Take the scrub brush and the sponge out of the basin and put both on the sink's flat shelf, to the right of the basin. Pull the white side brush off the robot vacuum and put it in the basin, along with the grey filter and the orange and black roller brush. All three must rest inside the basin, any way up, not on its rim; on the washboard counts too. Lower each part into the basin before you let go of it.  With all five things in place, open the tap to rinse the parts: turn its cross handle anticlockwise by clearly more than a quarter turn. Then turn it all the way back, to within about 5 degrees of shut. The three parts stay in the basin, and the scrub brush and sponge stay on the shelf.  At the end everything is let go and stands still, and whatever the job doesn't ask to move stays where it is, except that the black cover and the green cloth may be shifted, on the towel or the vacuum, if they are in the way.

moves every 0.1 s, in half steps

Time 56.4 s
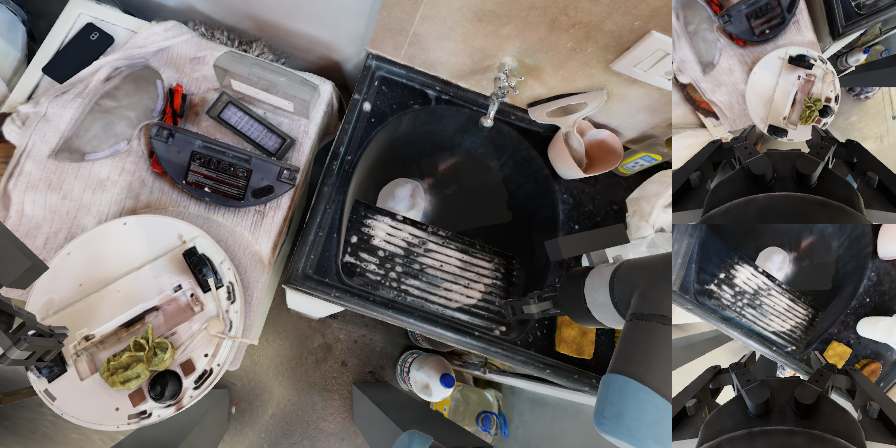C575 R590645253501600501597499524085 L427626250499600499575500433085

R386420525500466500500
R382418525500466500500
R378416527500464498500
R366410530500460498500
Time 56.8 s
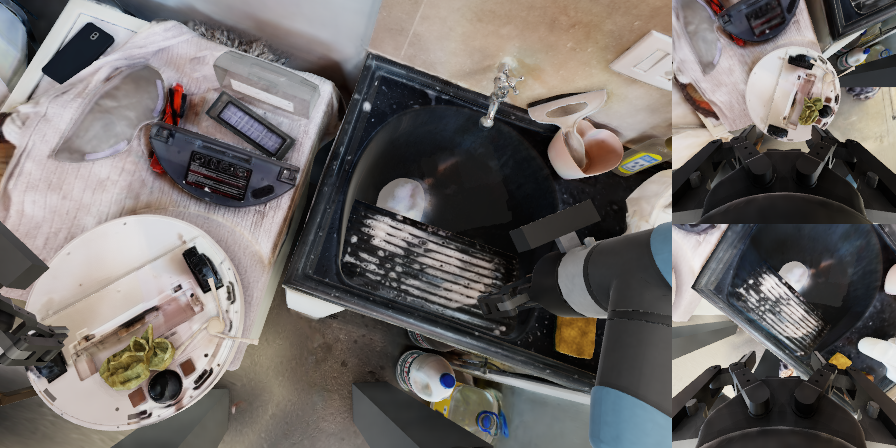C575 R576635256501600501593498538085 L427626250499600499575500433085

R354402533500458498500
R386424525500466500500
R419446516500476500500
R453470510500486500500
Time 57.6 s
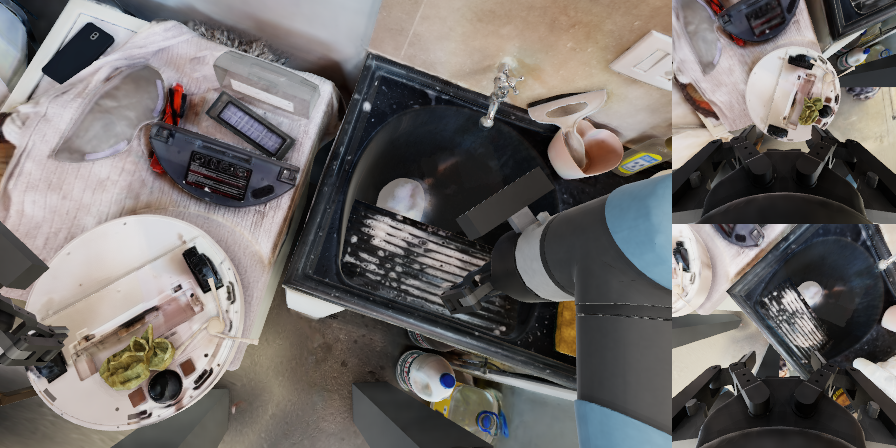C575 R560624260502600502585498553085 L427626250499600499575500433085

hold
hold
R500500500500500500489
R500500500500500500489
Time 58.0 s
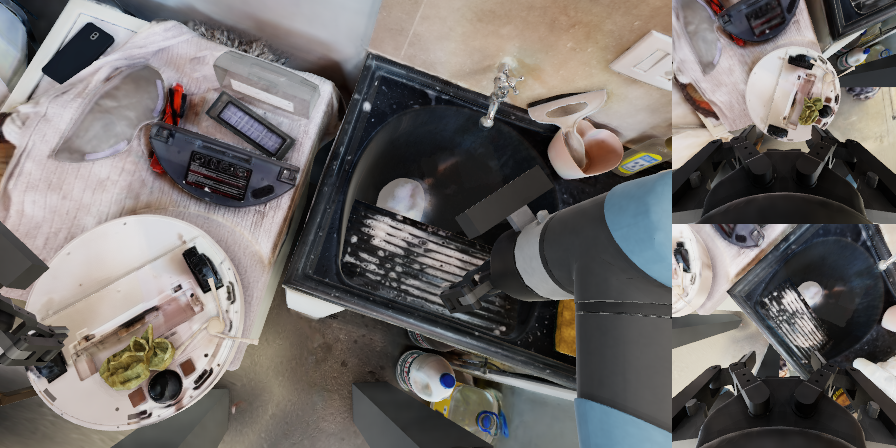C575 R559624260502600501585498553085 L427626250499600499575500433085

R500500500500500500489
hold
hold
hold
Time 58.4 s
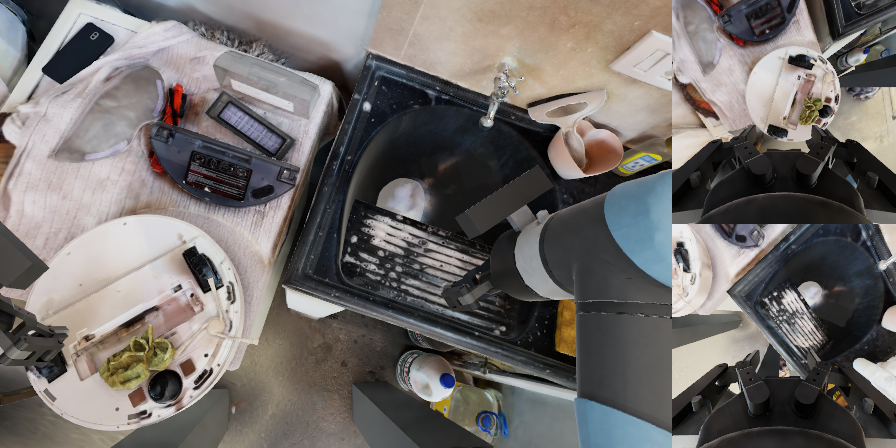C575 R559624260502600501585498553073 L427626250499600499575500433085

hold
R498498506
R492498529500496500500
R483496562500492500500
R466498603500488500500
R447504646500482500500
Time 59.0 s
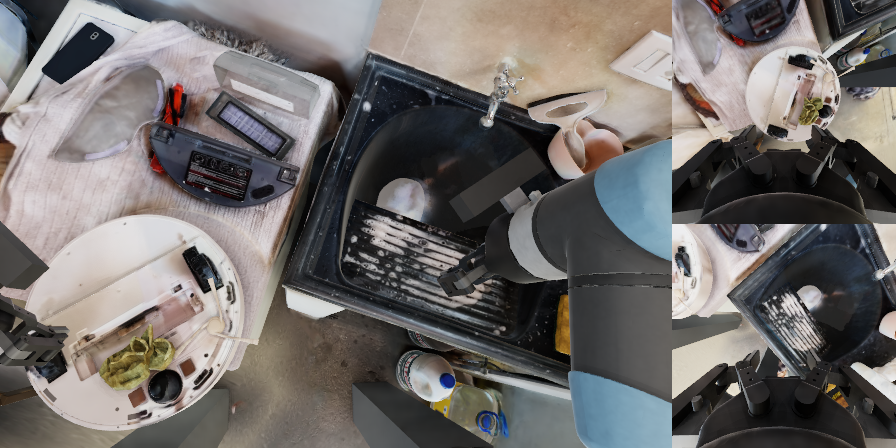C575 R558624264502600501584498554073 L427626250499600499575500433085

R424518686502478500500
R396538719502474500500
R413536677502478500500
R388558691500476498500
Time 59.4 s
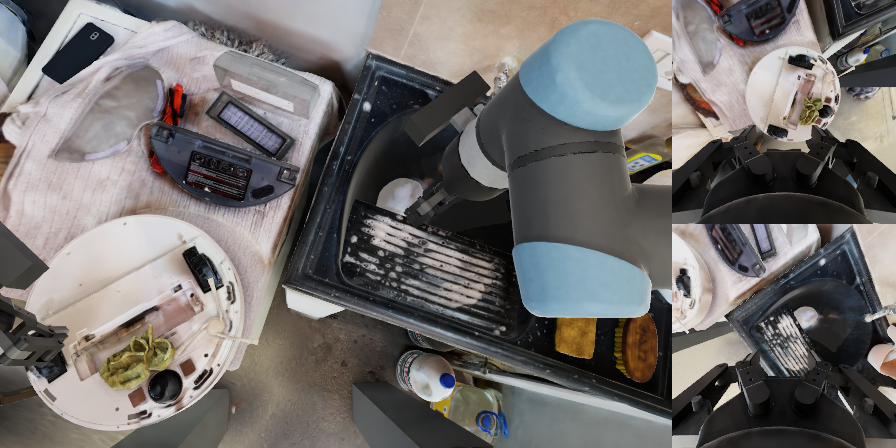C575 R548627289502600502578498562073 L427626250499600499575500433085

R365586701500474498500
R386574661500480498500
R357604675500476500500
R331632677502474500500
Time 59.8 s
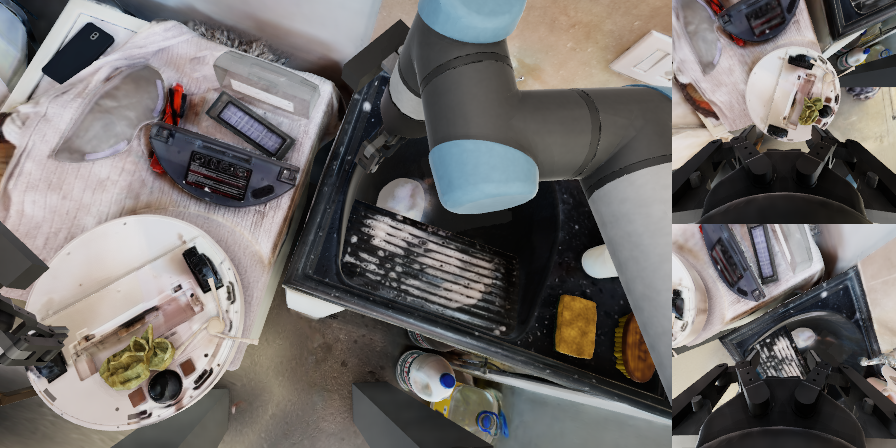C575 R533636310502600502572497570073 L427626250499600499575500433085

R360612639502480500500
R336640641502478500500
R319662630500476500500
R353634600500482500500
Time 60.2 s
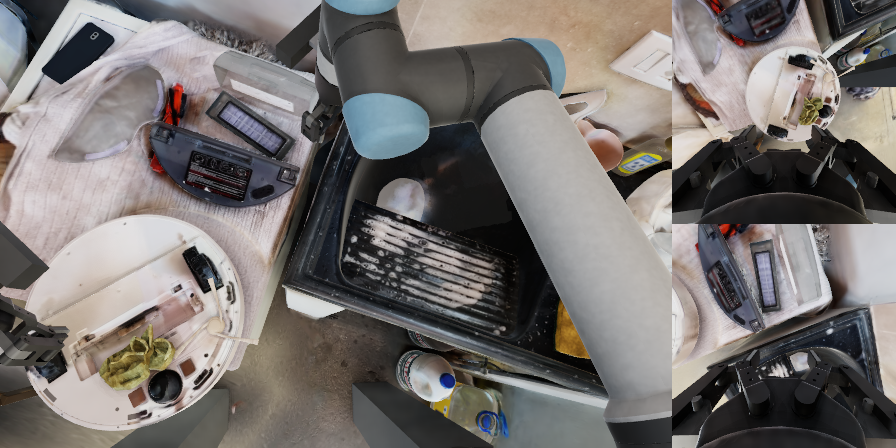C575 R514652328502600502565497576073 L427626250499600499575500433085

R341654592500480498500
R340660579500480498500
R341664568500480498500
R354654555500482500500
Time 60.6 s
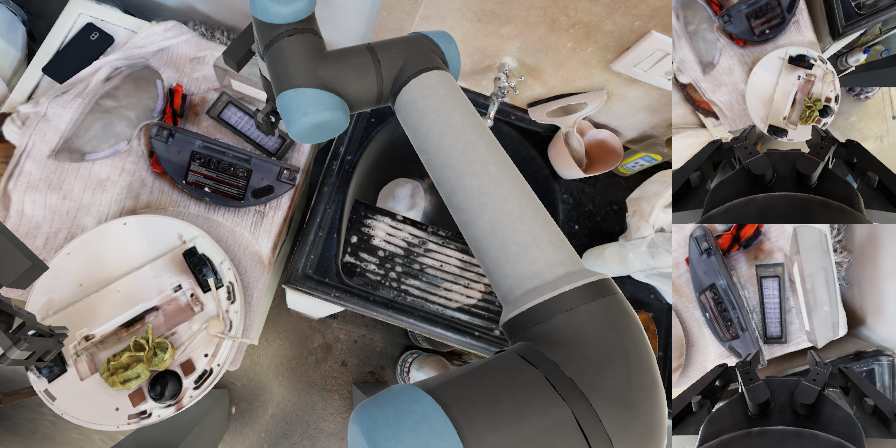C575 R495670338502600502558497581073 L427626250499600499575500433085

R387624539502486500500
R423584522502492500500
R455550512
R476528506
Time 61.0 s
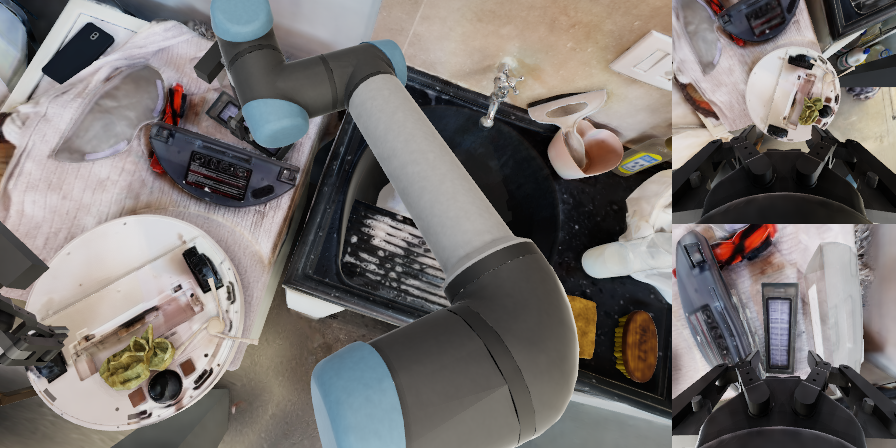C575 R485681341502600503555497584073 L427626250499600499575500433085

R488514503
R496508502
R498504502
hold
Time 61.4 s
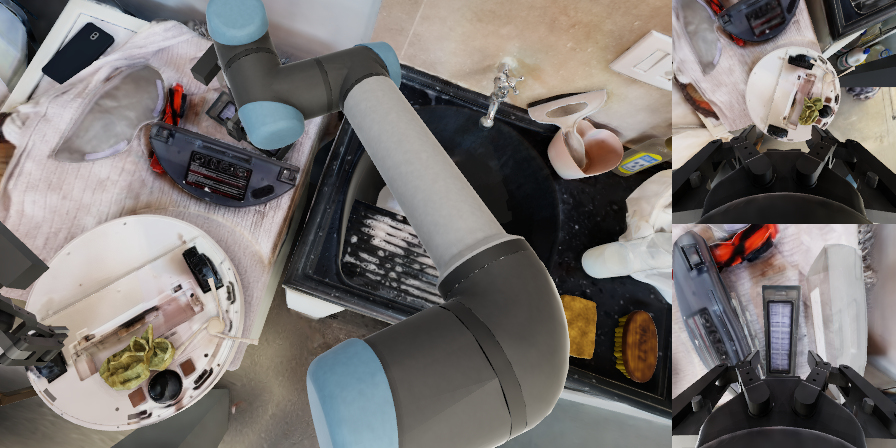C575 R483683342502600503554496584073 L427626250499600499575500433085

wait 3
R502510500
R502522498
R502534498
R502542498
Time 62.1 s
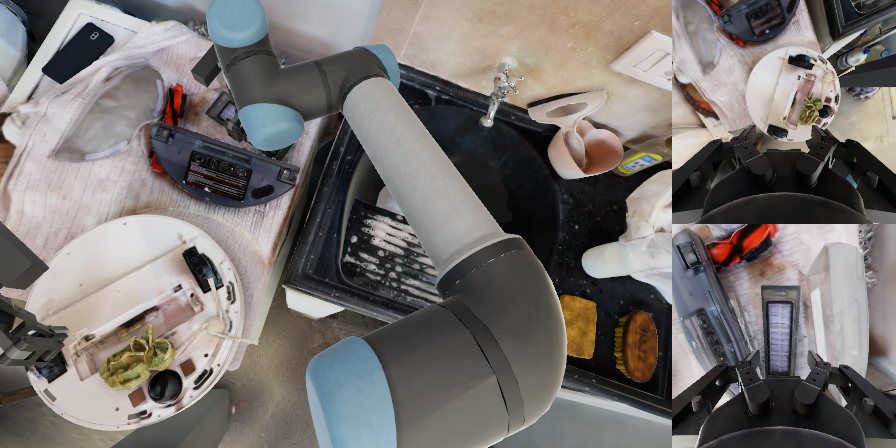C575 R483685342502600504554496584073 L427626250499600499575500433085

R502538496
R502532496
R501522490
R499516486
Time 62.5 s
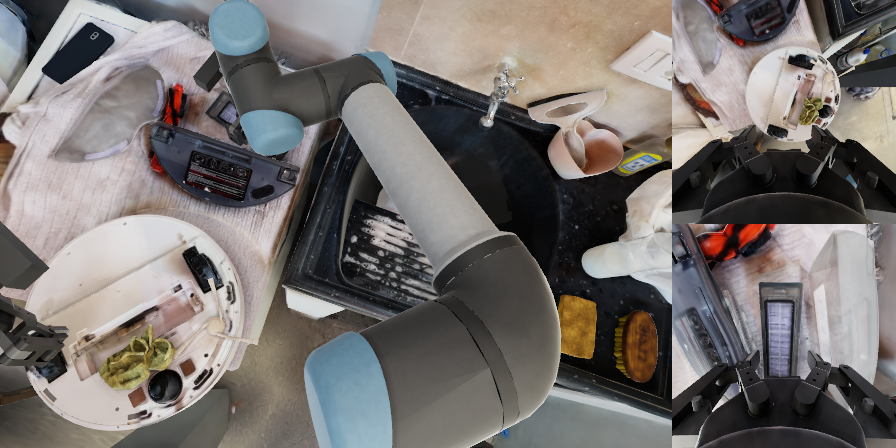C575 R483688342502600504554496584073 L427626250499600499575500433085

R496512474
R491508467
R489504463
R491498467
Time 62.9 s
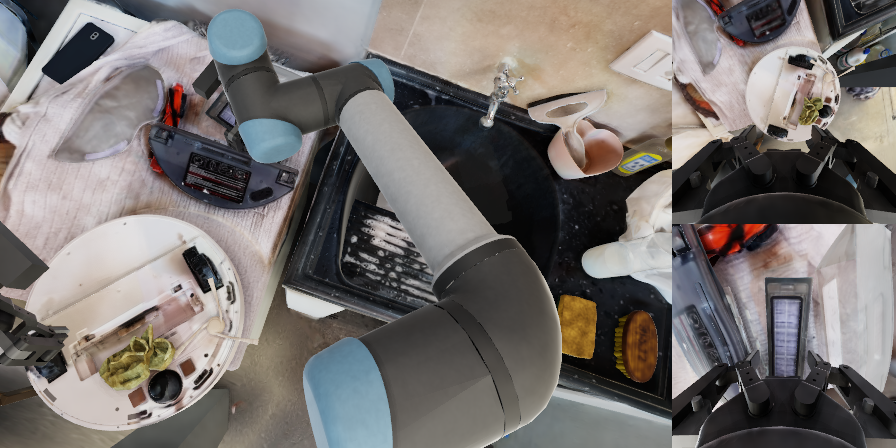C575 R482690339502600503555496584073 L427626250499600499575500433085

R492498471
R497496486
R502496500
R505496512
